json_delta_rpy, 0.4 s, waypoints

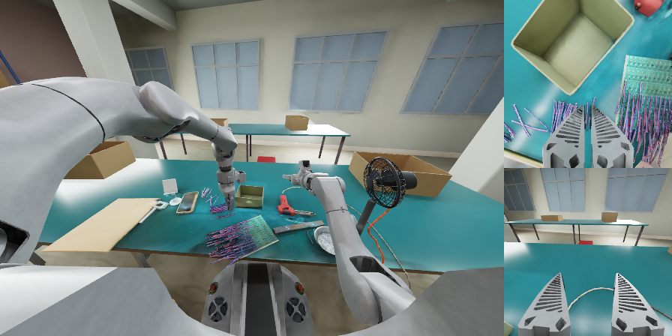R 513 -233 125, 90 0 -43, 0 -100 0, 119. L 324 143 34, 0 0 -100, -85 -53 1, 12. Base. Camera -244 24 572, 89 0 -46, 0 -100 0

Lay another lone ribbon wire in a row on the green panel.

{"right": {"position": {"x": 0.0, "y": 0.0, "z": -0.1}}, "left": {"position": {"x": 1.6, "y": 2.1, "z": -0.1}, "rotation": {"roll": 0.3, "pitch": -0.3, "yaw": -0.2}, "grip": 0.12}, "base": {"forward": 0.0, "left": 0.1, "turn_left": 0.0}}
